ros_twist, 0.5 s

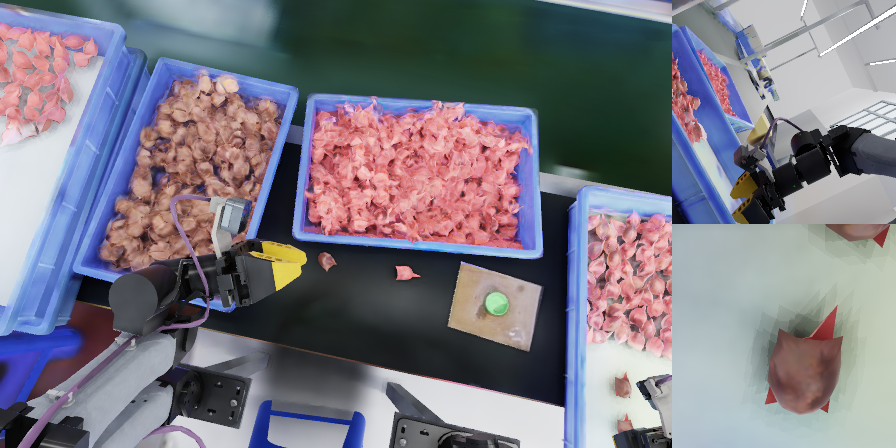R 90 -500 67, -1 0 -100, 35 -94 0, 58. L 222 72 234, 33 -94 12, -40 -3 91, 49. Camera 150 1 772, 24 5 -97, 21 -98 0

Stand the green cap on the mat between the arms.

right_twist: {linear: {x: 0.073, y: 0.098, z: 0.014}, angular: {x: 0.02, y: 0.02, z: 0.40}}
right_gripper: {position: 0.058}
left_twist: {linear: {x: 0.018, y: 0.083, z: 0.019}, angular: {x: -0.01, y: 0.27, z: 0.40}}
left_gripper: {position: 0.050}
